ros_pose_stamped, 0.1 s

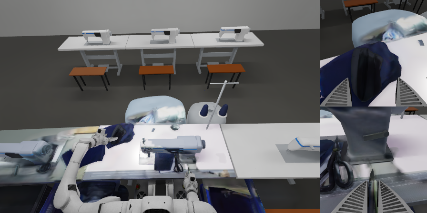R 312 -244 18, 74 -10 -66, -14 -99 0, 20. L 588 438 159, 60 -22 -77, -34 -94 1, 98. Camera -70 -28 1319, 66 2 -75, 0 -100 -2
right_pose: {position: {x: 0.3121, y: -0.2437, z: 0.0175}, orientation: {x: 0.909, y: -0.063, z: 0.412, w: 0.029}}
right_gripper: {position: 0.0195}
left_pose: {position: {x: 0.5882, y: 0.4377, z: 0.1594}, orientation: {x: 0.926, y: -0.160, z: 0.337, w: 0.061}}
left_gripper: {position: 0.0980}

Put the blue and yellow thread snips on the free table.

right_gripper: {position: 0.0098}
left_pose: {position: {x: 0.5882, y: 0.4377, z: 0.1595}, orientation: {x: 0.926, y: -0.160, z: 0.336, w: 0.062}}
left_gripper: {position: 0.1000}
